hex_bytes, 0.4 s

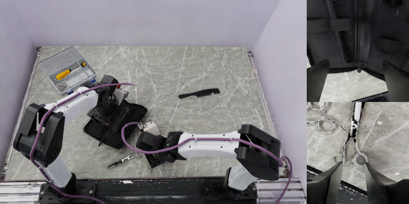R 42 924 289, -23 92 33, 85 3 52, 36. L -160 906 429, 12 98 14, 88 -3 -48, 88. Camera 960, 3 86 51, 100 -4 0

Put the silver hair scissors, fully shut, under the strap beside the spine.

8048047FC8028088009837B57FE9A97FE8027F8000
